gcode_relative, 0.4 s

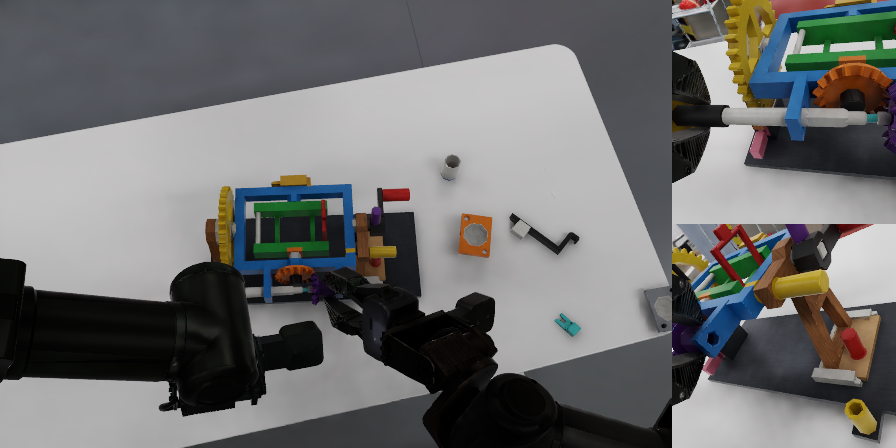R 417 -63 154, 59 49 -64, -77 12 -63, 22. L 439 106 154, 64 11 -76, -77 10 -63, 19. Camera 149 -28 1099, 36 -7 -93, -18 -98 0

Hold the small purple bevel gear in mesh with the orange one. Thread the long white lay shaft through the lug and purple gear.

T1 G91 G1 X0.0 Y0.0 Z0.0 A0.0 B0.0 C0.0 S9.2
T2 G91 G1 X-1.0 Y-4.8 Z-0.3 A0.0 B0.0 C0.2 S4.4
